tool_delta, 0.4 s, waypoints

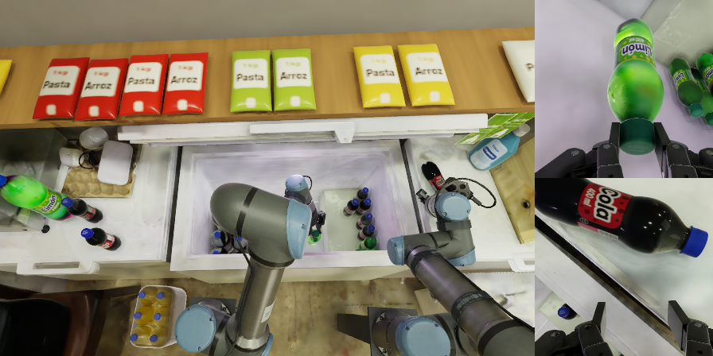R 551 1050 331, 29 91 30, 67 3 -74, 55. L 167 1270 282, 31 86 -40, 82 -2 58, 31. Camera 1634, -3 92 39, 100 3 0

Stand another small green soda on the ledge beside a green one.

R530546491525516451501 L496568573501497499489
